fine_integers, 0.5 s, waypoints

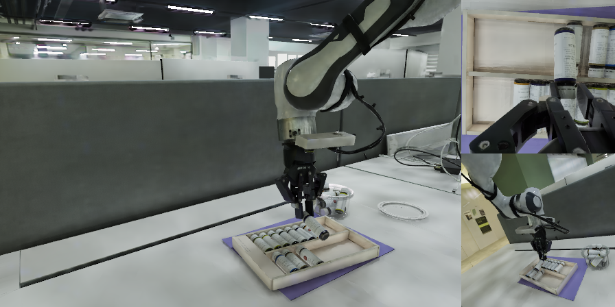R 589 -6 98, -24 7 -97, 15 99 3, 21. Camera 150 503 393, 80 -55 -23, -57 -82 -2
58912,-602,9770,-2128,-28809,-756,2070

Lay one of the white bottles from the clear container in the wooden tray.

57914,-924,7674,-2679,-28349,-441,0
